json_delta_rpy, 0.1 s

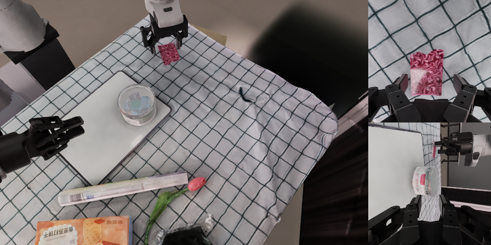R 456 153 105, 17 93 -33, 5 33 94, 30. L 390 523 25, 1 -1 -100, -50 -87 0, 73. Camera 808 142 621, -30 33 -90, 75 67 0

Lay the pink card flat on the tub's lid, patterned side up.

{"left": {"position": {"x": 0.0, "y": 0.1, "z": -0.9}}}
